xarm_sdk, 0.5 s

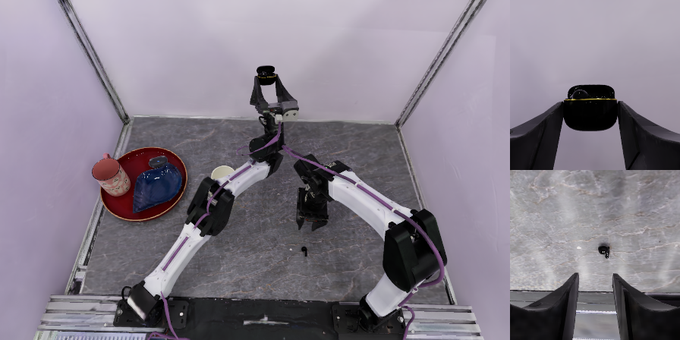R 245 -135 97, 4 7 -100, -9 -99 -7, 34. L 567 -4 372, 63 9 77, 28 -95 -11, 54. Camera -101 24 939, 54 0 -84, 2 -100 1
right.set_servo_cartesian([245.1, -135.1, 96.8, -176.1, -1.9, -5.2])
right.set_gripper_position(350)
left.set_servo_cartesian([566.8, -4.2, 372.0, -8.0, -38.7, -158.7])
left.set_gripper_position(551)

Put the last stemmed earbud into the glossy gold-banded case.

right.set_servo_cartesian([211.1, -137.8, 56.3, -180.1, 5.5, -4.3])
right.set_gripper_position(358)
left.set_servo_cartesian([567.1, -2.2, 373.8, -7.7, -38.6, -158.8])
left.set_gripper_position(314)
